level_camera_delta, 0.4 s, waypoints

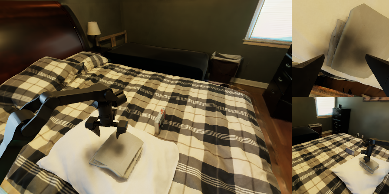R -173 537 470, -3 100 -3, 99 3 -13, 86. Camera 697, 1 55 83, 100 -1 0

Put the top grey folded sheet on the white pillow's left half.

R499511498500499499479
